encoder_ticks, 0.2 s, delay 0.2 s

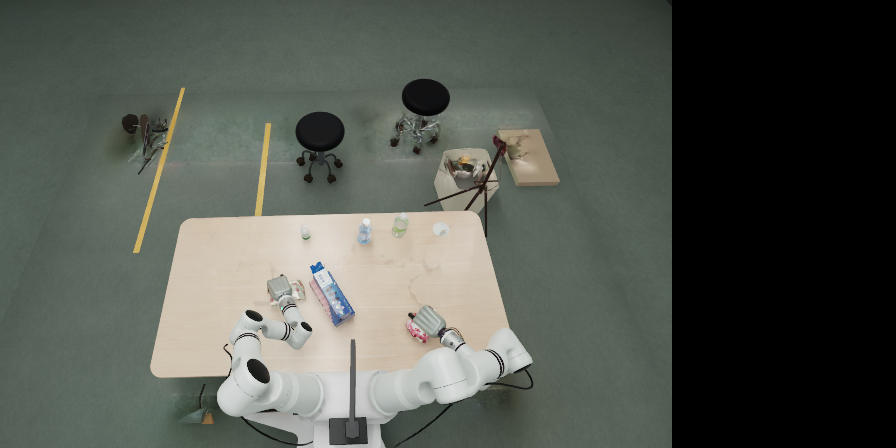R joints 15 -88 -13 -64 -101 73 -34, 255 -326 58, 0 0 -100, 69 73 0, 97, tips -28 76 134, -32 163 131, -37 89 85, -45 91 64, -61 91 54. L joints -55 -117 -12 -66 5 84 55, 396 222 29, 2 -8 -100, 94 34 -1, 99, tips -5 74 136, 5 163 135, 16 87 86, 30 90 69, 48 90 62. Camera -90 31 1440, 50 -2 -87, -2 -100 0
2219,1042,1903,1315,897,2874,1661,97,-28,76,134,-32,163,131,-37,89,85,-45,91,64,-61,91,54,1428,711,1911,1293,2106,3007,2676,99,-5,74,136,5,163,135,16,87,86,30,90,69,48,90,62

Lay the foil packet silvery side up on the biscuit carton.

2219,1042,1903,1315,897,2874,1661,103,-28,77,134,-32,163,132,-37,89,85,-45,91,64,-61,91,54,1415,689,1940,1342,2088,2984,2645,103,-5,74,135,5,162,135,16,87,86,30,90,69,48,90,62
